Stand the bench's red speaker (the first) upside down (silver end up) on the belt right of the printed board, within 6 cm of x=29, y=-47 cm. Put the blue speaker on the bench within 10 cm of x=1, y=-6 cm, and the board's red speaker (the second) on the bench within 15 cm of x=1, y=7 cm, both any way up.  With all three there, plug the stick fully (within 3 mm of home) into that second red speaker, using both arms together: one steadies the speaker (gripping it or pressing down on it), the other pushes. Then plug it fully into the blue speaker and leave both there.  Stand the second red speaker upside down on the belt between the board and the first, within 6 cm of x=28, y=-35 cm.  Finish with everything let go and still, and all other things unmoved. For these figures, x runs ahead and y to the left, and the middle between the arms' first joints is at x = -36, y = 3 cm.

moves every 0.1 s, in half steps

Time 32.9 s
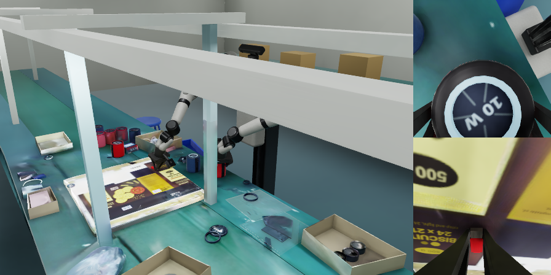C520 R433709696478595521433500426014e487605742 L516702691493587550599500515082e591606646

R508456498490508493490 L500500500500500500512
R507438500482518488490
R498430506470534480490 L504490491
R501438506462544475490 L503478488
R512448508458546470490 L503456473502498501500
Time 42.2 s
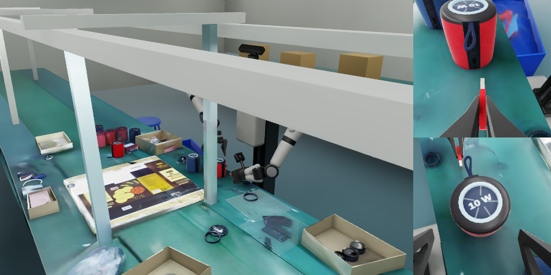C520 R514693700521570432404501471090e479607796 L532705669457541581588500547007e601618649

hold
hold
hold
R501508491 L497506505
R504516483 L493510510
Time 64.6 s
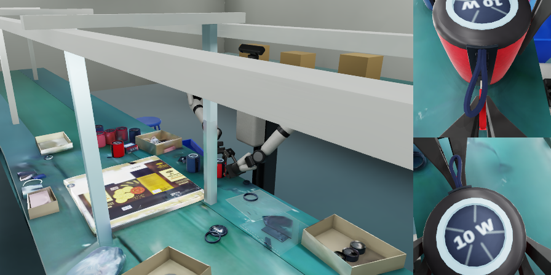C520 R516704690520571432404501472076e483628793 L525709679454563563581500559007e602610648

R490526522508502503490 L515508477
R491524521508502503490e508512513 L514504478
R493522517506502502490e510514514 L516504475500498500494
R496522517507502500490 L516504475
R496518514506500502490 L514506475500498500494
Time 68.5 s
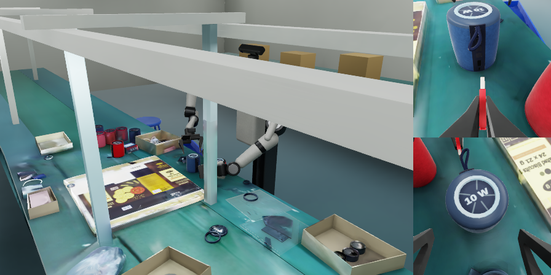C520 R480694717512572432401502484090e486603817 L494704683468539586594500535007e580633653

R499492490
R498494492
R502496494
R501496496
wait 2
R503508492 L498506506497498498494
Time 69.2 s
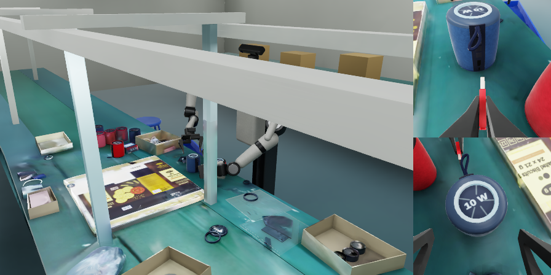C520 R480693716512571431401501484090e486604816 L494704683467539586594501535007e580633653

R504516486 L497512512
R506530473500498500500 L497518522492498497494
R508542467 L496524524491496496494
R509544465 L496516528495500497494
R509540468 L490508519497498498494
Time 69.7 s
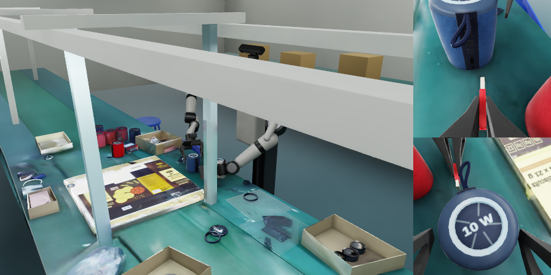C520 R482700708514570430402501482090e484612811 L495709688467544583593500537007e581633653

R505530477 L485502519
R503524485 L486498522
R499514494502500501473 L489498517
R496510502503502502473 L491498513
R497506505502502501484 L494500506
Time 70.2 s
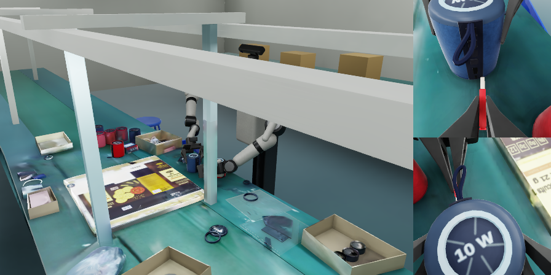C520 R483703705514570430402501481076e484617808 L493709692467544583593500537007e580634653

R501506506503502499487 L496500502
R502518516506502499487
R504528527508502498487
R502526525508502498490
R502526523508502498490
R504524519508502498490
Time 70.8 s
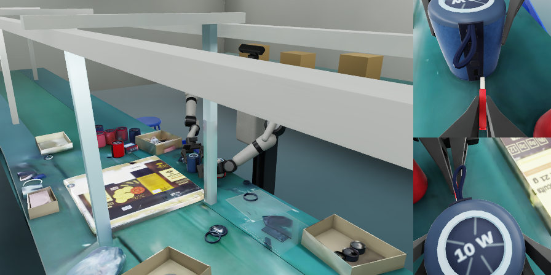C520 R483703705514570430402501481076e484617808 L492709692467545583593500537007e579634654

R503524521508502498490
R502524523508502498490
R503524521508502498490
R503524521508502498490
R503524521508502498490
R503524521508502498490
R503524521508502498490
R501524520507502500490 L498498503
R503524521508502498490 L494496506
R503524521508502498490 L496494507
R503524521508502498490 L496496509
R503524521508502498490 L496498509
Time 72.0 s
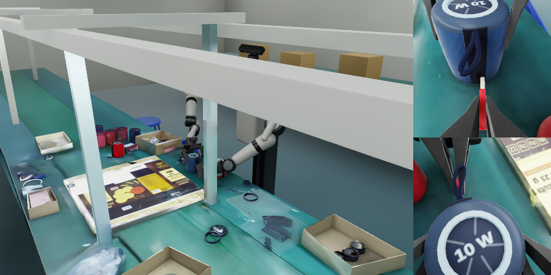C520 R483703705514570430402501481076e484617808 L491709693467545583593500537007e579634654

R503524521508502498490 L497500508
R503524521508502498490 L496498509
R503524521508502498490 L496498509
R502524523508502498490 L497498508
R503524521508502498490 L496498509
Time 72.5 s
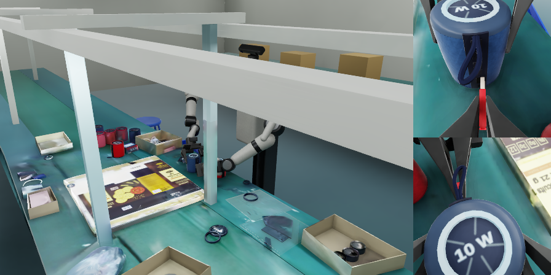C520 R483703705514570430402501481076e484617808 L491709694467545583593500538007e579634654

R503524521508502498490 L496500509
R503524521508502498490 L496498509
R503524521508502498490 L495498511
R503524521508502498490 L500500500
R502524523508502498490
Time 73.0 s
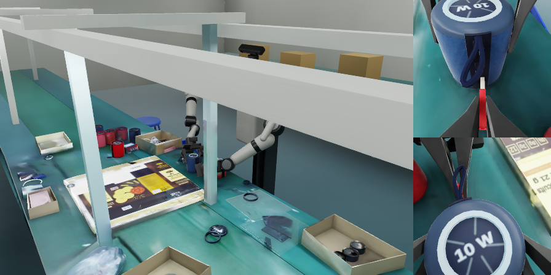C520 R483703705514570430402501481076e484617808 L490709694467546583593499538007e578634654

R503524521508502498490
R503524521507502500490 L499500504
R501524520507502500490 L492496504502500501494
R503524521508502498490 L486492503502498504494
R503524521508502498490 L479490498501498506494
R503524521508502498490 L477488495501496506494
R503524521508502498490 L481490497501496506495
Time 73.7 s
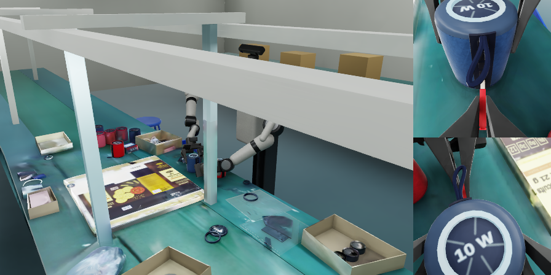C520 R483703705514570430402501481076e484617808 L489709694467545583593500537006e578634654

R503524521508502498490 L482492498
R503524521508502498490 L489498502501498503495
R503524521508502498490 L495502504502498501495
R503524521508502498490 L498504506503500499495
R503524521508502498490 L503504507
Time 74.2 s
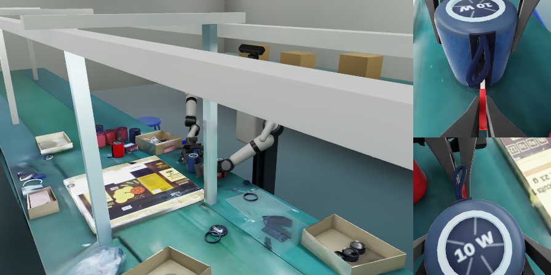C520 R483703705514570430402501481076e484617808 L489709694467545583593500537006e577635654

R503524521508502498490 L504506508
R503524521508502498490 L504506505501500498495
R503524521508502498490 L502508504
R503524521508502498490 L501506503
R503524521508502498490 L496504502500498500495
R503524521508502498490 L495502504
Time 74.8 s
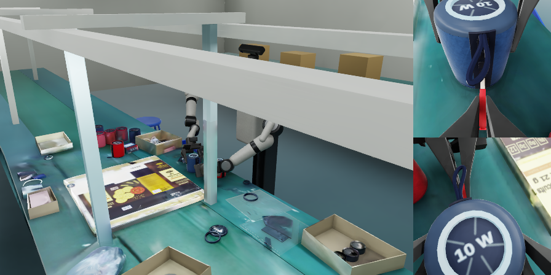C520 R483703705514570430402501481076e484617808 L489709694467545583593500537006e577635654

R502524523508502498490 L491496503499496502495
R503524521508502498490 L487492501496492502495
R503524521508502498490 L487492501494490501495
R503524521508502498490 L487492506493490500495
R503524521508502498490 L490494508496494499495
R503524521508502498490 L492496512497496501495
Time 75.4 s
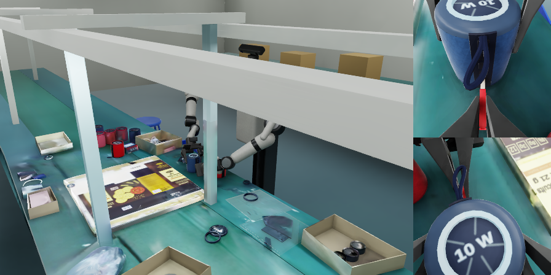C520 R483703705514570430402501481076e484617808 L489709694464549580591500541006e579633653

R503524521508502498490 L493496514
R502524523508502498490 L496496517498496499495
R502524523508502498490 L496496517
R503524521508502498490 L495496516
R503524521508502498490 L493494514
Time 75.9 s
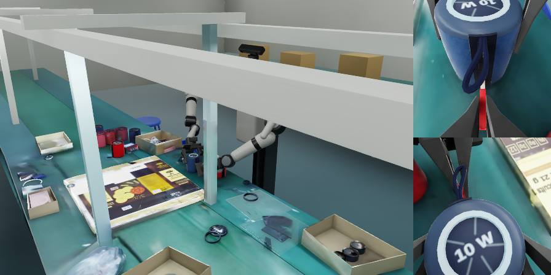C520 R483703705514570430402501481076e484617808 L490709694463551578590500543006e579632653

R503524521508502498490 L493494514
R503524521508502498490 L493494514
R503524521507502500490 L493494514
R503524521508502498490 L493494514
R503524521508502498490 L493494514
R503524521508502498490 L493494514
R503524521508502498490 L495498511508504503495
R503524521508502498490 L498502506511510505495
R503524521508502498490 L503508507514512504495
R503524521508502498490 L503506507509508501495
R503524521508502498490 L506506509506504499495
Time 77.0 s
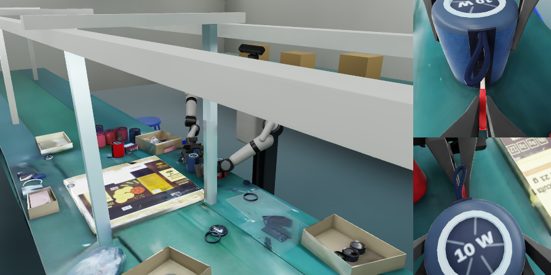C520 R483703705514570430402501481076e484617808 L489710694468546583593500537006e577635654

R503524521508502498490 L506506509
R503524521508502498490 L503504507
R503524521508502498490 L500502507
R503524521508502498490 L496498507500498500494
R502524523508502498490 L492492504499494502494
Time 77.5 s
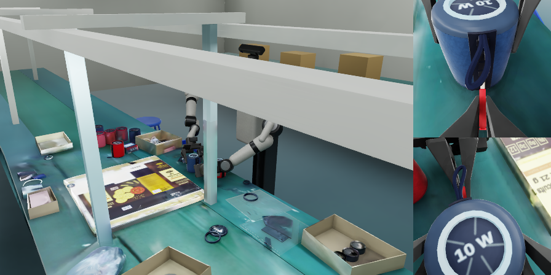C520 R483703705514570430402501481076e484617808 L489710695467545583593500537007e577635655

R502524523508502498490 L492490504497492501494
R503524521508502498490 L493490507496492499494
R503524521507502500490 L498494511496496499494
R503524521508502498490 L500496512498498499494
R504524519508502498490 L500496514
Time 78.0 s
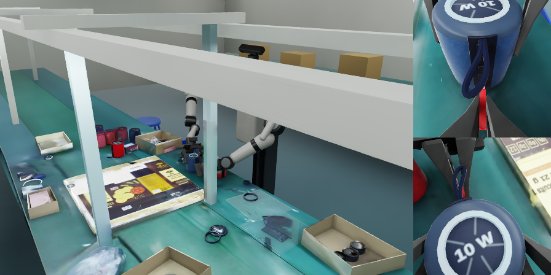C520 R483703705514570430402501481076e484617808 L489710695464549580591500541007e579633653

R504524519508502498490 L503496517498498499494
R503524521508502498490 L503496517
R502524523508502498490 L503496517
R502526523508502498490 L501496513
R503524521508502498490 L502496511
R503524521508502498490 L502496511
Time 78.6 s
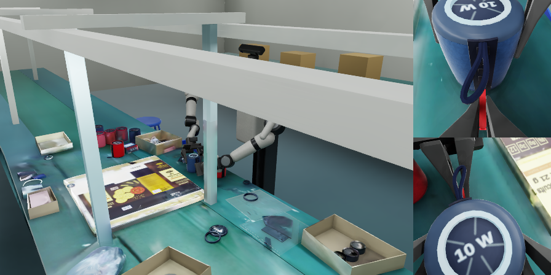C520 R483703705514570430402501481076e484617808 L489710696463550578590500543007e579632653

R502524523508502498490 L502496511
R502524523508502498490 L501496510
R503524521507502500490 L501496510
R503524521507502500490 L501496510
R504524519508502498490 L500496507495494497494
R504524519508502498490 L498494503489486495494
R503524521508502498490 L499492504487486494494
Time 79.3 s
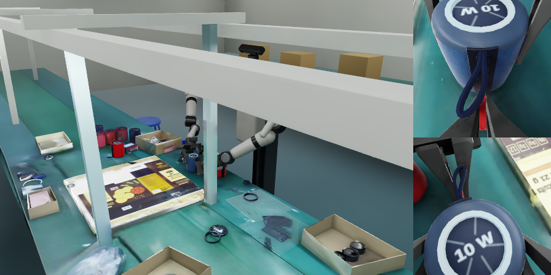C520 R483703705514570430402501481076e484617808 L489709697460555573588500548007e580630652

R502524523508502498490 L500494500487488494494
R503524521508502498490 L501498503493494496494
R503524521508502498490 L499496504
R503524521508502498490 L496496507
R503524521508502498490 L497496508
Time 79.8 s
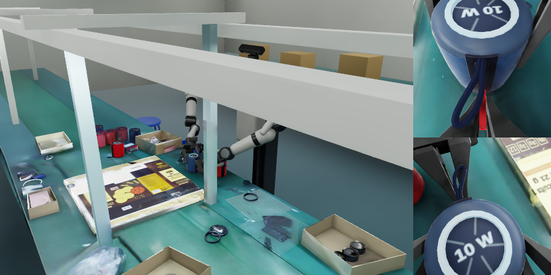C520 R483703705514570430402501481076e484617808 L489709697459560569586500551007e581627651

R503524521508502498490 L495494511
R503524521508502498490 L494492513503502502494
R503524521508502498490 L493492514
R503524521508502498490 L492490516
R502524523508502498490 L491488521505502503494
R502524523508502498490 L490488522505502503494
R503524521508502498490 L490488522505502503494
R503524521508502498490 L490488522505502503494
R503524521508502498490 L490488522505502503494
R503524521508502498490 L490488522505502503494
R503524521508502498490 L490488522505502503494
R503524521508502498490 L490488522505502503494
R503524521508502498490 L490488522505502503494
R503524521508502498490 L490488522505502503494
R502512511504500498490 L496496509502502501494
R503502502501500498490 L502502497499500497494
R502502504 L504502498499500497524
R501504506 L503502499501500498524
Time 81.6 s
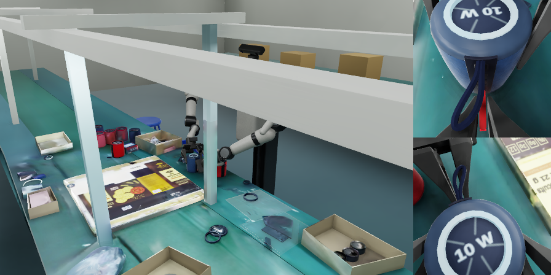C520 R483703705514570430402501481076e484617808 L489709698460560569586500551018e581627651

R502504504 L502502501500500500520
R502504504 L501504491
R504504505 L501504491
R503504507 L501504491
R501504506 L502504494
R502504504 L501504491
R503504502 L501504491
R503502502501498498515 L505498484
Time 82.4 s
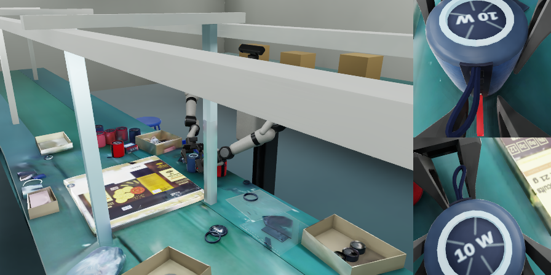C520 R483703705514570430402501481077e484617808 L489709698460560569586500551029e581626651

R502504504501500498515 L510492478502500501500
R501502503500500500513 L518478462498502499500
L524466453493504496500
R497490508 L529436452481510492500
R493482517 L531408460472516491500
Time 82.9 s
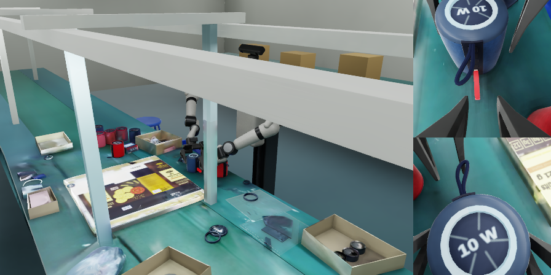C520 R483704707515571431402502481090e484616809 L495700691466566567589500546029e585616648

R486462536497502493500 L539392470467520488500
R480444545490504486500 L543388471463520488500
R461436549482508474500 L558404481463520488540
R451442549474510459500 L568420487462520489540
R439446549471514452500 L572470492463518488540
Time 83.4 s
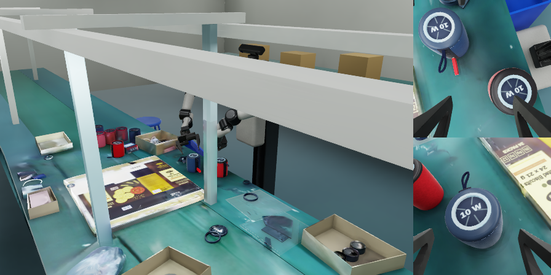C520 R477690716527554420404524484090e487606818 L509678688484587548596502529067e592591647

R446460553472514448500 L570508496466516487529
R449460548469514446500 L549530499476512489517
R443456544469514446500 L528530501484510495507
R441456543467514448500 L506516494491504499500
R440456540467514448500 L499506497
